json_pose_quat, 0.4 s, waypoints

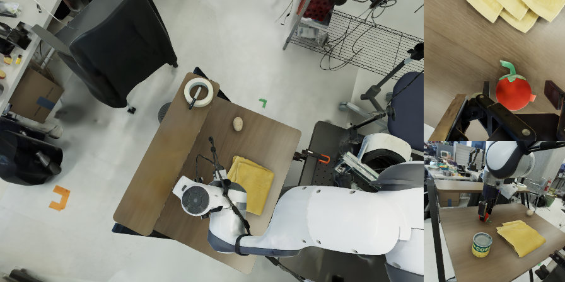R 668 197 34, -2 -1 -100, -57 82 1, 77. Camera 643 166 949, 9 -21 -97, -92 -38 0
{"arm": {"position": [0.668, 0.197, 0.034], "rotation": [0.012, 0.296, -0.955, -0.001], "gripper": 0.077}}

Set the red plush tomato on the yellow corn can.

{"arm": {"position": [0.680, 0.201, 0.026], "rotation": [-0.001, 0.296, -0.955, 0.000], "gripper": 0.076}}
